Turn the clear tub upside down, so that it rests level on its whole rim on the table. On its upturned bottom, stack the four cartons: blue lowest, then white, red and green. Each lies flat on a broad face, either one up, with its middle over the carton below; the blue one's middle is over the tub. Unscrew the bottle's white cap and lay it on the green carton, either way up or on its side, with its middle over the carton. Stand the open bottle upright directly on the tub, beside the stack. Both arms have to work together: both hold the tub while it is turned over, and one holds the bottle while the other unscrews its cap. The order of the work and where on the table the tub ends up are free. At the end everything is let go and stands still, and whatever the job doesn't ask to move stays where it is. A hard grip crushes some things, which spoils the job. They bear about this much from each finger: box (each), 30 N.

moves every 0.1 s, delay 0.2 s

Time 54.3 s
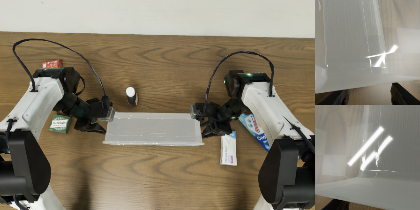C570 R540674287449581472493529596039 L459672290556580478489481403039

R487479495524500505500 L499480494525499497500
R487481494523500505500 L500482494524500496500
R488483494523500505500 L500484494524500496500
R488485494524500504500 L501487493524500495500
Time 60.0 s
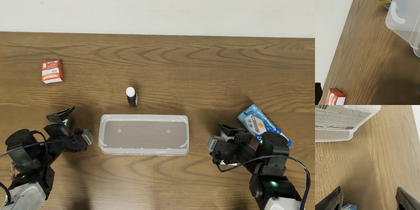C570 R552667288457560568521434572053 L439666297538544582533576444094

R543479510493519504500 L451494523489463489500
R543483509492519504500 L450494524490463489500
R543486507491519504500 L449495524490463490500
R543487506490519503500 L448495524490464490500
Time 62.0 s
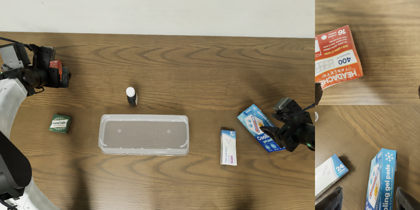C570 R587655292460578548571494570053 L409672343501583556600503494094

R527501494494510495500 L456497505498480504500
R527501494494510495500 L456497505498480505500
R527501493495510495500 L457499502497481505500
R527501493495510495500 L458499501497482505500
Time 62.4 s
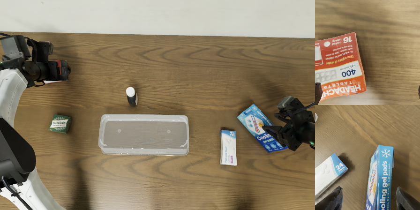C570 R588655292459578547573497568053 L408673348501585553600498501094

R525501493495509494500 L459497499498483507500
R525501494495509495500 L460497498498483507500
R525501493495509495500 L459497498498483507500
R526502493494510495500 L458498499498483506500
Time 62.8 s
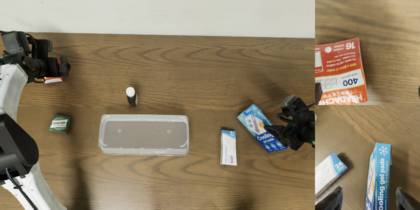C570 R589655292459578546574499567053 L407674351501586551600495506094

R524501493495509494500 L460498496498485507500
R524501493496509494500 L461498494498486508500
R523502492496508494500 L461496493499486508500
R523502492496508494500 L461495493499486508500
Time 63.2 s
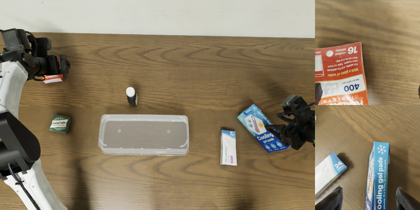C570 R590655292458579546575501566053 L406675353501587549599494509094

R522502492496508494500 L461496493499486508500
R522502492496508494500 L461496493499487508500
R519501494496507494500 L465497492498488508500
R513500495497504495500 L472498494498490508500
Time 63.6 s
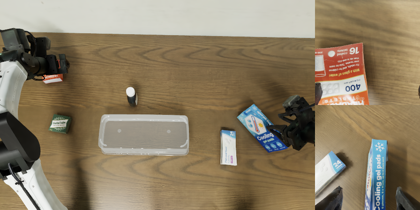C570 R592655291460579546576501565053 L405674353500587550599493511094

R508500497498502496500 L482500496498494506500
R504500498499501497500 L491501497498497504500
R502499499 L495501498499499503500
R500498499 L498501498
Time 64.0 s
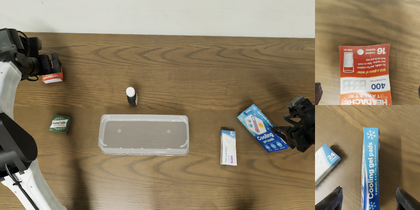C570 R595655290465582545579500561053 L398673352492587549598498519094

R499497500
R499497500
R499497500
R499497500
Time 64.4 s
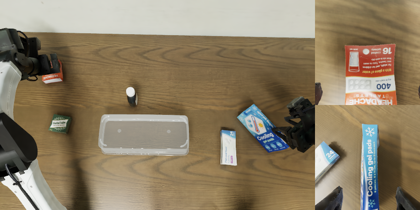C570 R596656290466583545579500561053 L396674352489587548598501521094

R499498500
hold
hold
hold
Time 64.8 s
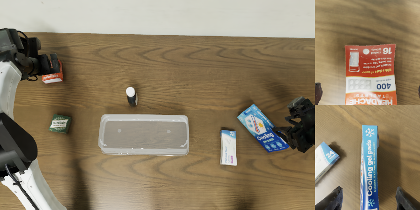C570 R596655290466583545579499561053 L396674352489587548598501521094

hold
hold
hold
L500498501
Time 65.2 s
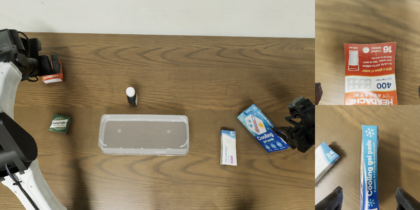C570 R596655290466583545579499561053 L396674351489587547598501521094

R498504502 L500498501
R497508504 L500498501
R494516506500499501500 L500498501
R493525509499498502500 L500498501
R490532506497498503500 L500498500
R489537505496498504500
R490538501495499504500 L500498500
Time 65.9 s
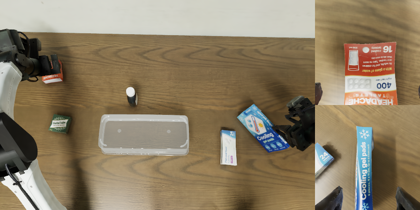C570 R597656291468582548579496561053 L397674351489587547598501521094

R491536499495499504500
R492530499496500504500
R492526499496500504500
R492521498495499504495
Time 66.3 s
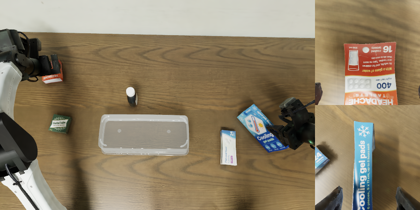C570 R596663293468582548579495562053 L396674351489587547598501521094

R492519498495499503495
R492517499496499503491
R492516498496499503491
R493516498496499503491
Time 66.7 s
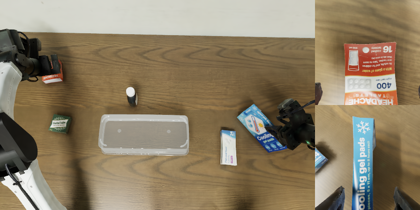C570 R596665293467582547579496561049 L396674351489587547598501521094

R493516498496499503491
R494513498497500503491
R496508499498500502491
R498503500499500501491
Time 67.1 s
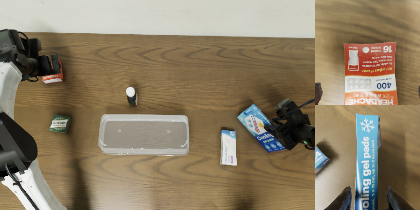C570 R595668293466582545578499562034 L397675351489587547598501521094

R499501501500500500491 L500498501
R500500501500500500491
R500500500500500500491 L500498501
R500500500500500500491 L500498501
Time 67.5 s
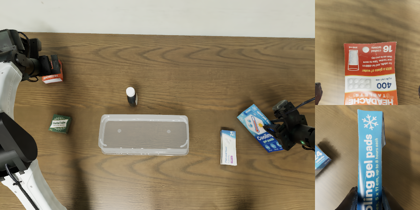C570 R594669293465583544578500562022 L397675351489587547598501521094

R500500500500500500491 L500498501
R500500500500500500495 L500498501
R500500500500500500495 L500498501
R501494499500500500495
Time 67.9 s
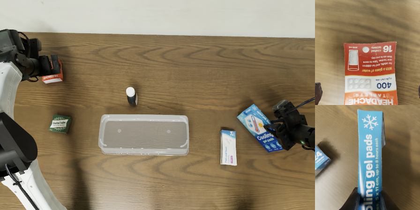C570 R594669293465582544579500562018 L397675351489587547598501521094

R502488498500500500505 L500498501
R504476496 L500498501
R508464496 L500498501
R511459501505499496500
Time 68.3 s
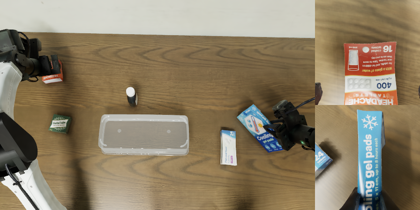C570 R594669293464582544579501562018 L397675351489587547598501521094

R513460503507499495500 L500498501
R511468503507500495500
R510475503507500495500
R508480502506500496500
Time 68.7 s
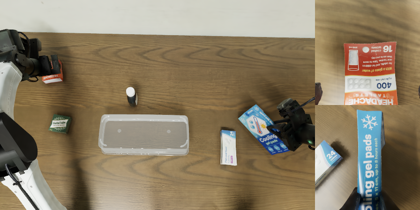C570 R593664290462583540578506562018 L397675351489587547598501521094

R508480502506500496500
R507480502506500496500
R507480502506500496500
R506483502505500497500
R504490501503500499500
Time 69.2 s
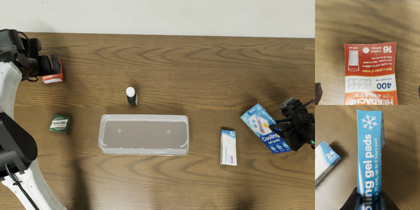C570 R594661291463583542578503562018 L396674351489587548598501521094

R501497500
hold
hold
hold
